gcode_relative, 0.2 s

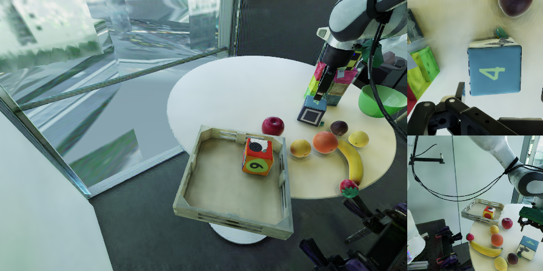R 588 -221 120, 0 0 -100, -45 89 0, 88. Camera 315 448 518, 58 -38 -72, -55 -84 0

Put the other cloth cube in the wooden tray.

G91 G1 X0.6 Y-0.5 Z-17.4 A0.1 B0.0 C1.3 S87.6
